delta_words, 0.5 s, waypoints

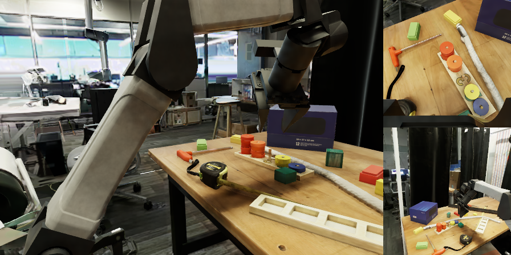R 174 115 533, -8 75 66, 100 5 6, 50. Camera 234, 0 20 98, 100 2 0

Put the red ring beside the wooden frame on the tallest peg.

R up 14 near 6 tipaway 1 tipright 2 close 1
